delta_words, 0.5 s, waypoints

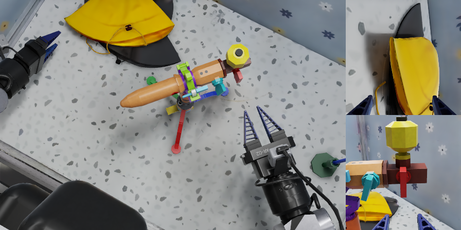R 183 1003 195, -35 -1 94, 94 1 35, 29. L -338 1224 450, 47 45 76, 37 -88 29, 60. Camera 1317, 0 98 18, 100 0 0

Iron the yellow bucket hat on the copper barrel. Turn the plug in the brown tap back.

done
